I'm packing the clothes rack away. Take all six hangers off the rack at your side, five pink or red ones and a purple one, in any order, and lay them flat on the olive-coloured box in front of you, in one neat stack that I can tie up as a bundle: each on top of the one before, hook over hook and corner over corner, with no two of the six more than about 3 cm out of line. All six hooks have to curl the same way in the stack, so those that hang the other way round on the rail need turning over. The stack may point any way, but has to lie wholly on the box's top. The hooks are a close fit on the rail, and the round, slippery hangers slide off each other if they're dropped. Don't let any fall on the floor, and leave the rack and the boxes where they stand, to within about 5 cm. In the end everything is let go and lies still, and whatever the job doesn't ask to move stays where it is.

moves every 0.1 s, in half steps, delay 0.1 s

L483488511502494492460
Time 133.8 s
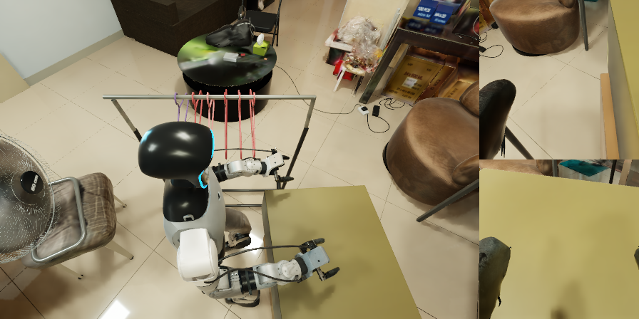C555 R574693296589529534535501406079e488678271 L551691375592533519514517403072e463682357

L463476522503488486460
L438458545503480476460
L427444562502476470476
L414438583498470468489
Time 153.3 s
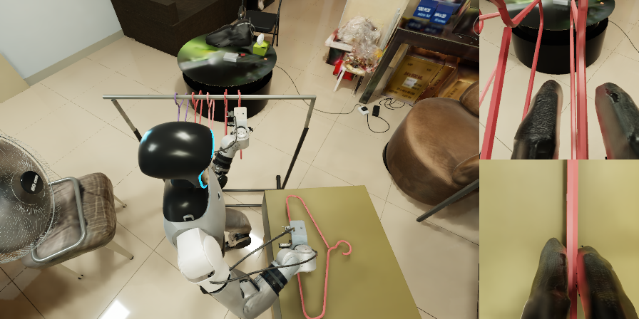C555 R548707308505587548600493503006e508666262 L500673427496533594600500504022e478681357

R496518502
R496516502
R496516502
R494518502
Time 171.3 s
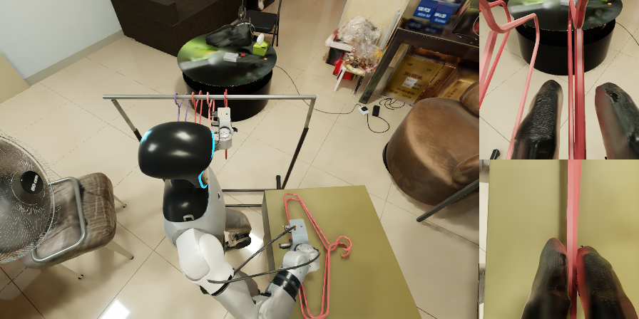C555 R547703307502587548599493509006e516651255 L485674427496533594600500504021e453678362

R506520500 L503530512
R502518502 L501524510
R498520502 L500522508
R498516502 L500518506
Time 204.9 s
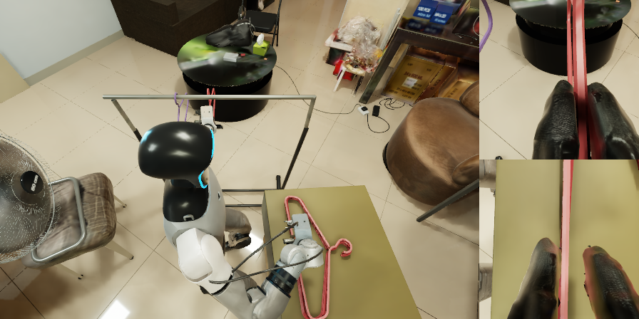C555 R548694308503587549599492509016e513657257 L468687433496534594600500504007e432654372

R508506498508500502520 L528526418508510506494
R516512493518498503520 L539512446514522505494
R528516496532500506511 L554510455523532509494
R536516504542500508500 L561514449527538513494e510536469
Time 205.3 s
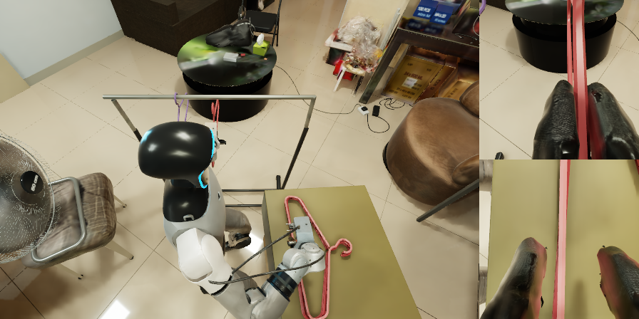C555 R550696307501583556599493509035e513658258 L473690424504527596600503495007e433660368

R543508522555508509500 L579514436533544516494
R548504531561516511500 L590510427537548520494
R553490547561524511500 L600504424541548522494
R557482551559530513500 L600502422539544522494
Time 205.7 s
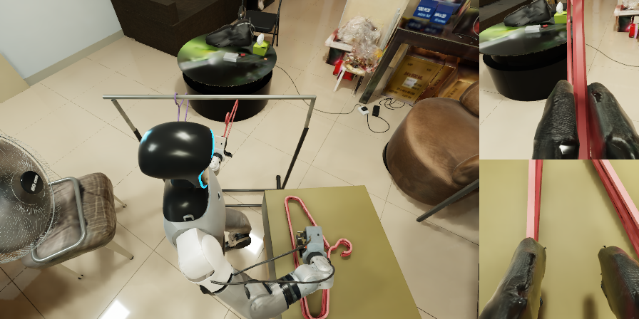C555 R558697313502560580600498499035e513661263 L488692413527509596595515472007e436667364

R557470561555534513500 L600498424539538524494
R560464565553538515500 L600494426539534524494
R564456565549544515500 L600488430539530524494
R564450571547546517500 L598484433539528524494e547532489
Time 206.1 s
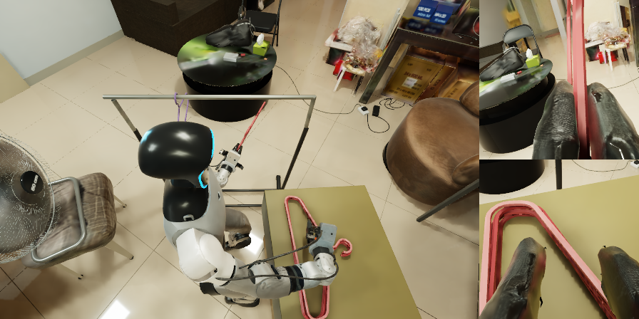C555 R570690326522530593596511474035e517660275 L507690400548489587583538459007e445674364

R568442566543548518500 L601478434541524522494e553532487
R568436566539548518500 L605474438543522522494
R568428564537550520500 L609466440545522522494
R568422566535550520500 L609464438547520521494
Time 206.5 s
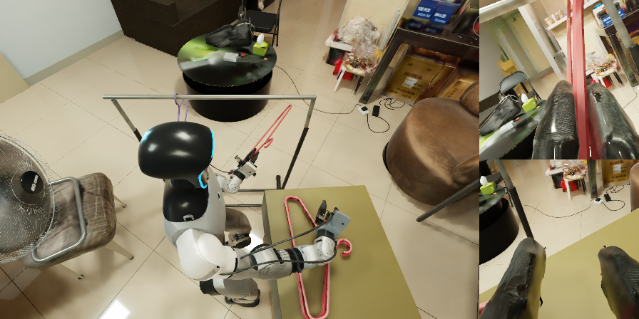C555 R581681336545515588584527453035e519659284 L523686392559476577574555461007e455678363

R567410562531552520500 L611458436549516519494
R563410559527552523500 L615452436553514519494
R555406547523554527500 L616444432557512517494
R548400541519554527500 L616440428563512517494
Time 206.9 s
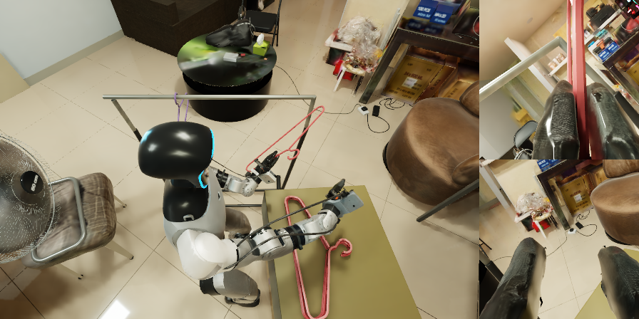C555 R594664347571508570560546435035e520653293 L543677383568461562564573475007e469680364

R535400526513550527500 L610436420565510515494
R523400519510546528500 L604436416567508512494
R504406502506542528500 L591434407567506508494
R486406497503538526500 L585434401568506504494
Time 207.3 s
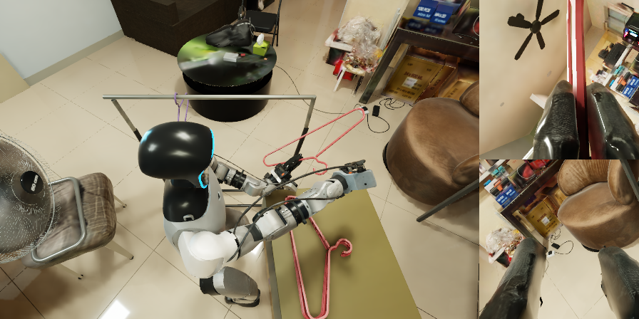C555 R599646350587517547529559424035e521644302 L561667371574447541557582502007e485677363

R463408484499534522500 L570436388570506500494
R448404473495530518500 L560436381570508498494
R430412466495524512500 L541444376566508494494
R422420460492520506500 L527448376560508491494
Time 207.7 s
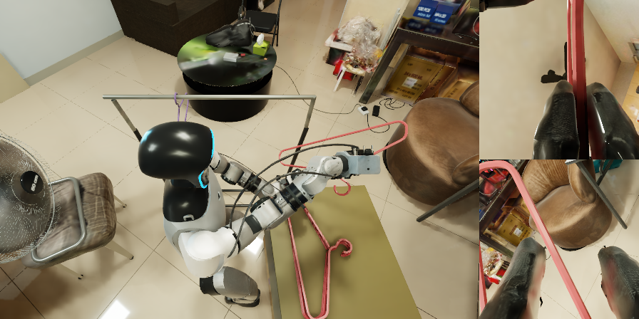C555 R591631343591532526501561420035e519640307 L572657351576436512557575534007e497672358

R422434462494514500500 L514458393550506491494
R426450464492510498500 L507462403544506490494
R443468477494506496500 L502468426530506490494
R457476488494502496500 L501472444522504491494
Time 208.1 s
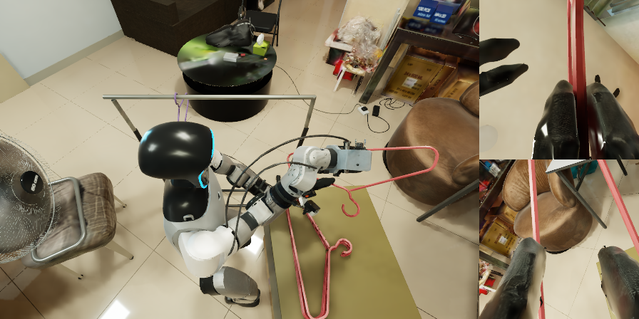C555 R581624337592534519495559419035e517641309 L574655338575434497559566547007e501670355

R476486499496500496500 L500474464512504491494
R484492507 L499474476508504492494
R489494513498496496500 L499476482504504492494
R491496513498496496500 L499476482504504492494
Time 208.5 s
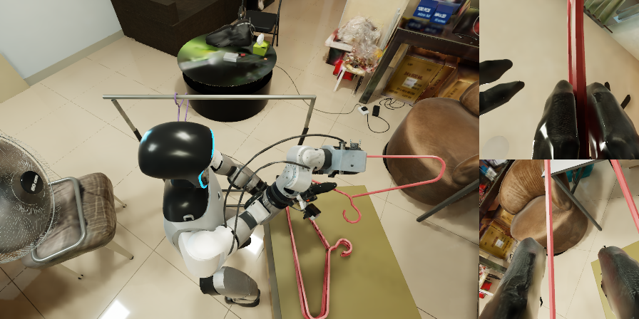C555 R579622335592534517493559419035e516642310 L574655336575434494559563550007e502669353

R493496512496496496500 L501476486502502492494
R493496512496496496500 L501476486502504492494
R495496510 L499482488502502494494
R496498508 L500490494
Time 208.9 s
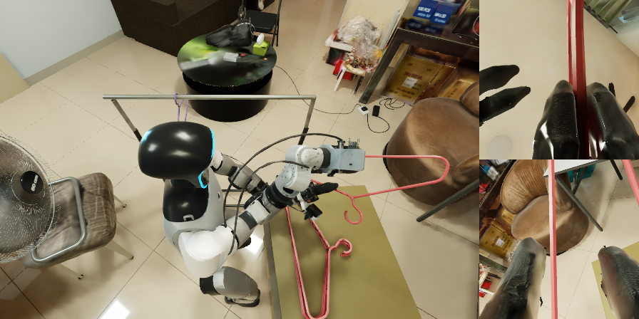C555 R578622336593533518495557418035e516642310 L574652335573432493562561549007e503669353

R498498504 L500494496
L500496496
hold
hold
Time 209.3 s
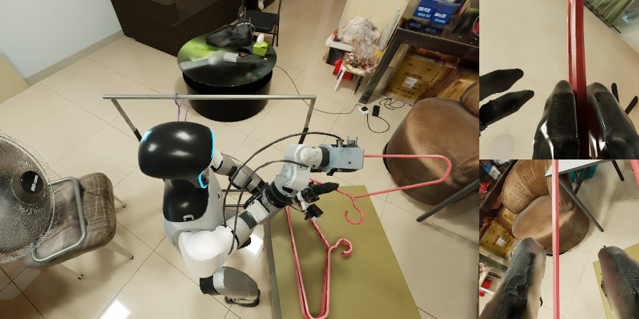C555 R578622337592533519496557418035e516642310 L574652334573432493562561550007e503669353

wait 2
R515508517500500498500
R526516531498500496500
R527516525
R527516517
R525514511
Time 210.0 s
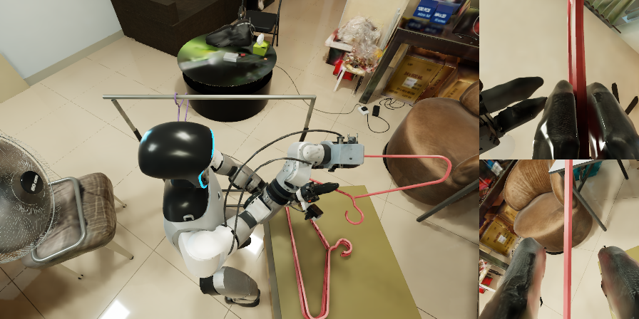C555 R581625342593532520498557418035e516641310 L574652334573432493562561550007e503669353

R525516509
R518510505
R516506501500502498491
R514504501500502498491
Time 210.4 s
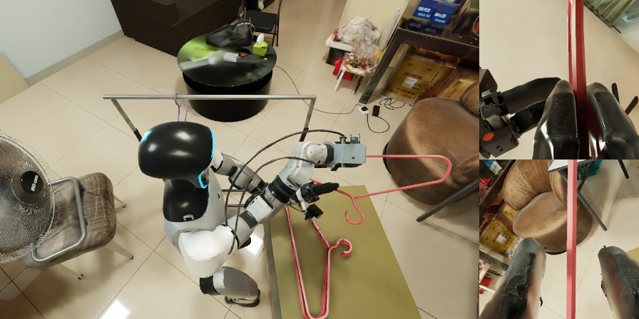C555 R585628345592533520498556418029e516641310 L574652334572432493562561550007e503669353

R514504501500504498494
R514502499
R512502497502504498494
R512500497502502498495
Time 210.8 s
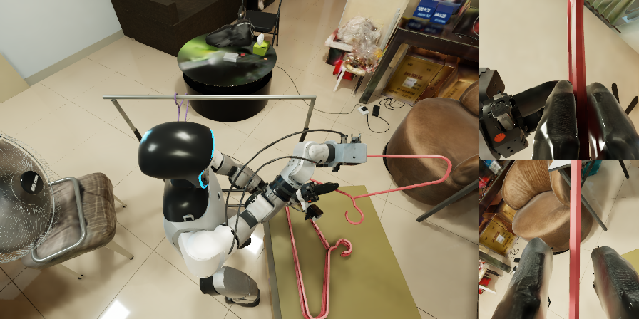C555 R586630346592533520497556417024e516640310 L574652334572432493562561550007e503669353

R510498495502502498476
R508500496500504498478
R506494494500504496491
R504492496502502496494
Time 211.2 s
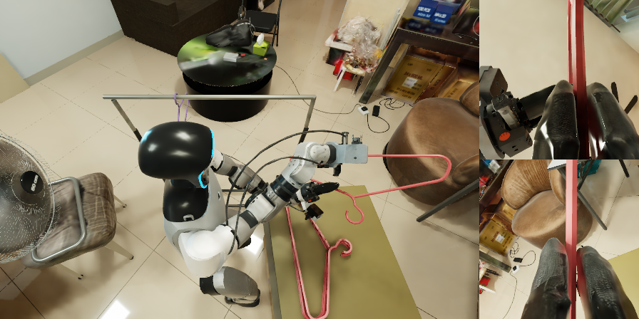C555 R587631346592533519497556417006e516640310 L574652334573432493562561550007e503668353

R502490496502502496494
R502490496502502496494
R502492496
R502492496
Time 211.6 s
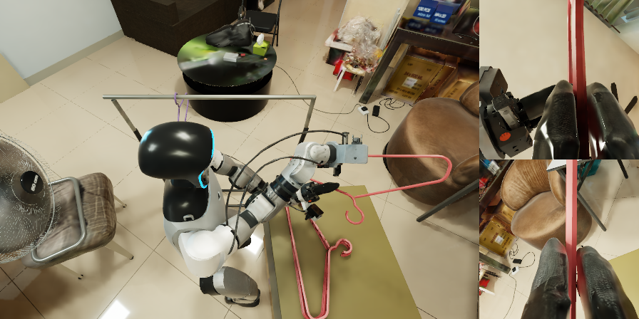C555 R587631346593533519497556417006e516640310 L574652334573432493562561550007e503668353

R502494498
R502494498
R502496498
R502496498
R502496498 L500502500500500500516
R502496498 L500502500500500500516
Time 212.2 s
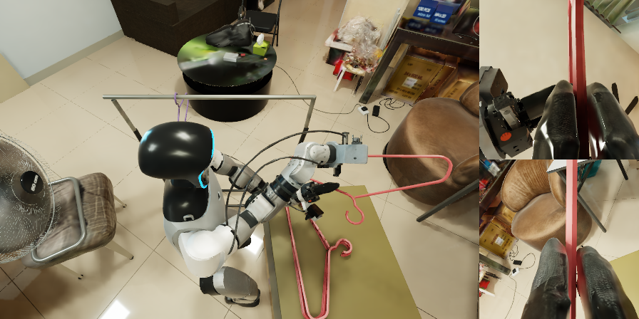C555 R587630346593531519497557418006e516640310 L573651334572431492563560549015e503668352

L502504504500500502512
R500504500 L502506506
R500504500 L502504504
R500504500 L502504504
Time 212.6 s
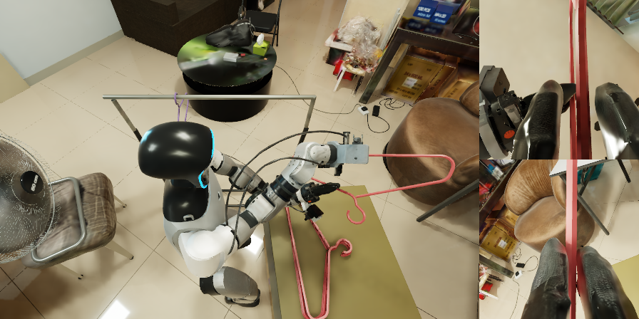C555 R587629346593531519497557418006e516640310 L574651334572431492563560549022e503668352

R500504500
L496514494
L491524484
L487536479
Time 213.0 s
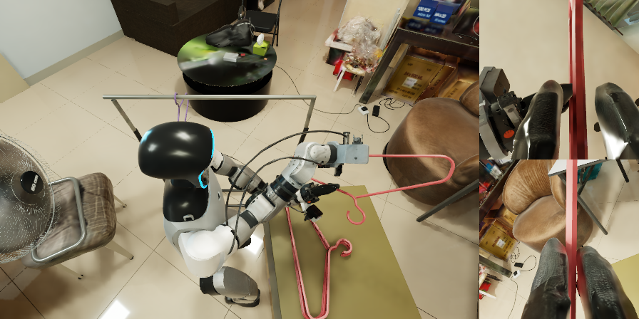C555 R587630345593531518497557418006e516640310 L573654332572431491563560549022e502669350

L485540477
R508506504498496496494 L472532506492496498500
R518510507496492494494 L460520530486496495500
R531520510493486488494 L439506559473496489500
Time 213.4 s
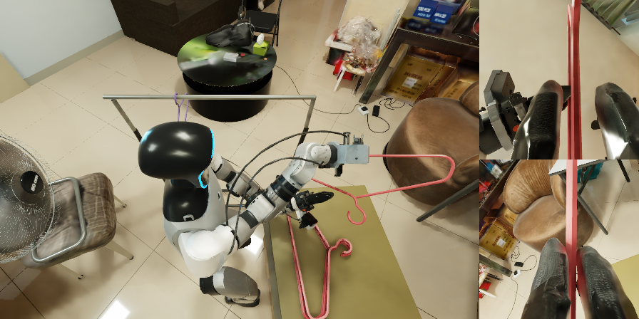C555 R589630346593530520500556417006e517640309 L568660332572431495562562548022e499672348

R537530510489482487494 L426498574465496486500
R532536508485474485494 L413492595455494480500
R528542506483470485494 L408488609451490479500
R514548503479464487494 L406482617447490477500
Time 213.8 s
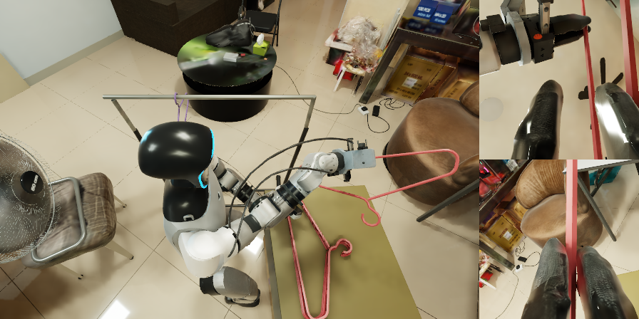C555 R595638346591524533518549414006e520642304 L552661350566427518566567534022e485678357

R506552502477462489494 L406480621445490477500
R494550494475460491494 L407482625445488475500
R486548493474458493494 L407484623445488475500
R475552483472458496494 L405486623445488475500
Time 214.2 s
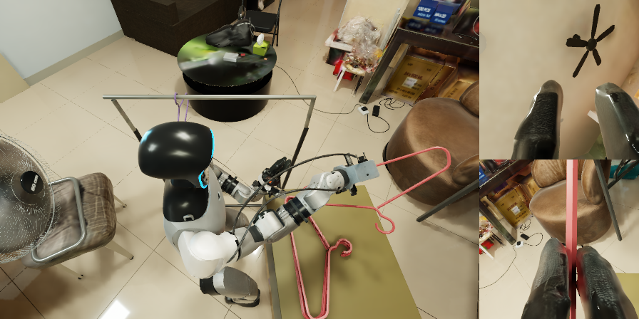C555 R596647344584526547537536414006e522647297 L538660369556429543571568520022e472680363

R465556486470456498494 L403488623445488475500
R457560480470454498494 L398492620442488473500
R453560477468452498494 L392496616442486473500e411486493
R444564473466452500494 L386498608442486471500e411480481
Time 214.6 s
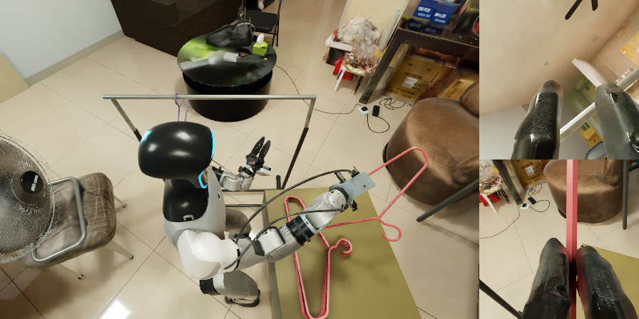C555 R589659338568538563561517423006e523651285 L518660392541445573579561502022e455677364

R442564467466452502494 L379500603444486469500
R434564468466452502494 L375506593446486467500
R432564464466452502494 L370510585446484467500
R432562460466454502494 L366514575448484467500
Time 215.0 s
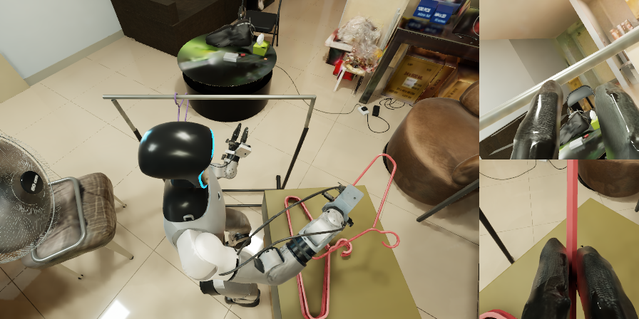C555 R579672330548554569581503441006e522652273 L496662409525467591588546493022e440671359

R432562456466456504494 L361518568448482467500
R430560458466456504494 L357518556450482467500
R431558454466456504494 L352518548452482465500
R433556452468456502494 L350518538454480466500
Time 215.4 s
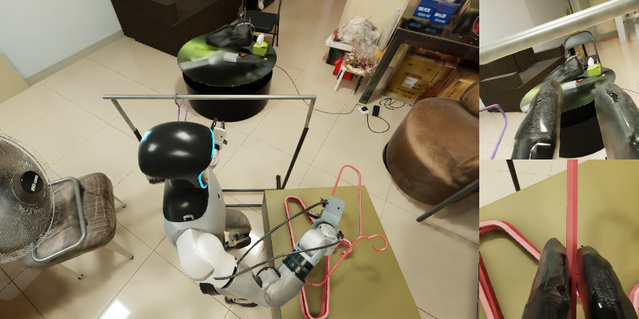C555 R566683321528571565594495465006e520651264 L470667418510495599596527492022e428660351

R429556454468456504494 L350514532454480466500
R437550453470460502494 L359512524456480468500
R440546459472462502494 L367508519460480470500e474422459
R450538465478470501494 L385504514469482476500
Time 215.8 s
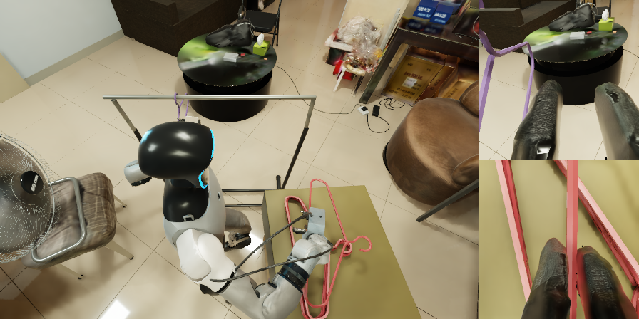C555 R555692313512582555599493488006e518650258 L450671421501519598600509497022e421649344

R458532468482476501494 L398498510473484481500
R475518479488484499494 L424492506483488489500
R485510485492488498494 L442490505488490495500
R496502494 L462490504494494500500
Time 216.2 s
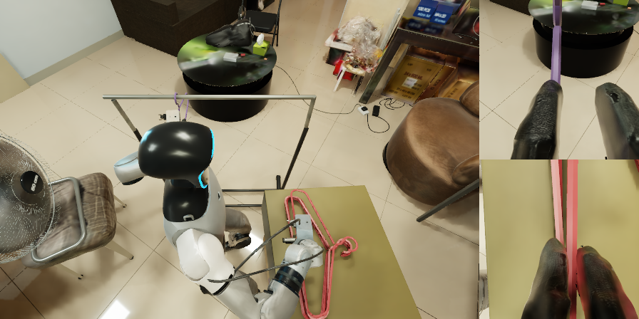C555 R548698308504588547600494503006e517649255 L437672423498533594600497504022e420641341

R504496498 L472488502498496504500
R508492502 L480486501502498508500
R510492501504504498494 L480486501502498508500
R510492501504504496494 L480486501502496508500
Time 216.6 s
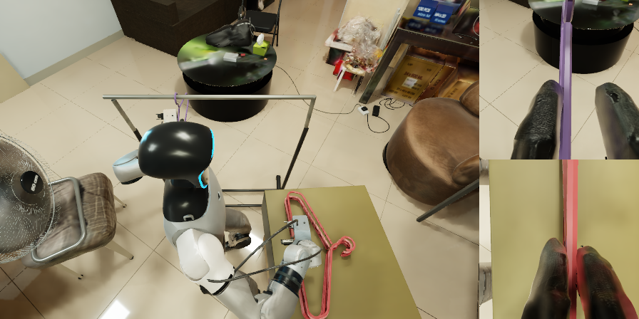C555 R548698308503589546600494504006e517649255 L437672423498534594600496504022e420640341

R510492501504504498494 L480486501502496508500
R506494502 L484488503502496506500
R504498500 L490492503
L494496500
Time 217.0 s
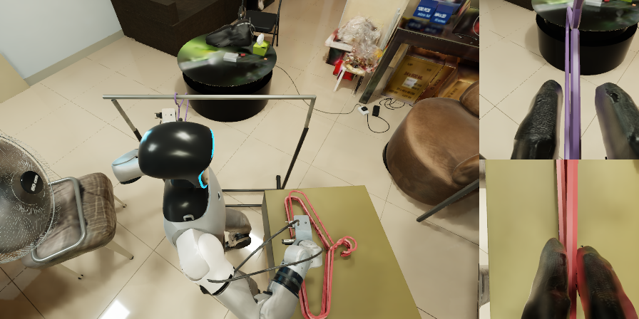C555 R549697308504588547600493503006e517649255 L435671423496533594600499505022e419639341

hold
hold
hold
R494508498 L500512506500502502500
R492514496500498498494 L503524512
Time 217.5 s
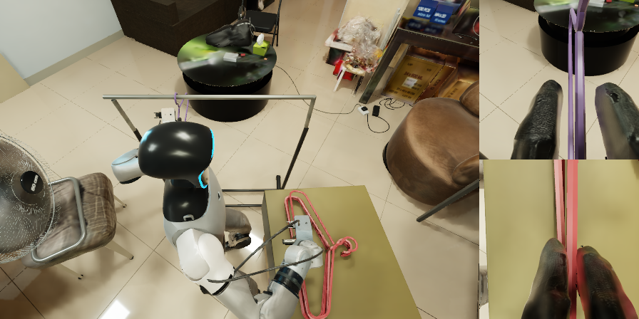C555 R549698308504588547600494502006e517649255 L434671423495533594600499505022e419640341

R492516498 L505530514500502504500
R496516500 L505530510
R498518498 L502524508
R498518500 L502522506
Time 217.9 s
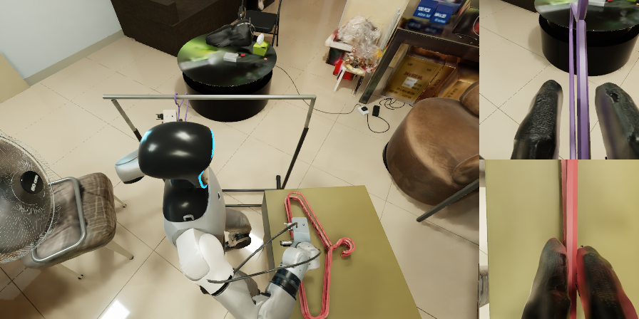C555 R548700307505588548600493503006e516651254 L434675425495532594600500505022e420643343

R500514500 L504516506
R498516500 L504514504
R498516500 L506512504
R498514500 L508506502498502500496
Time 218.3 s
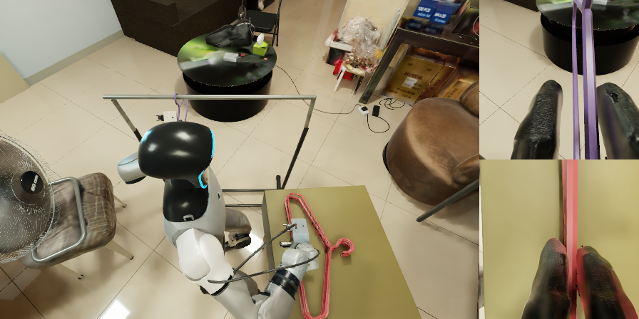C555 R548703307505588548600493503006e515652255 L434677426494532594600501506021e420644344

R498510500 L508502500
R498506498500500500514 L508500498498502500480
R498504500500500500510 L506502498498502500482
R498502500500500500507 L504502500498502500494
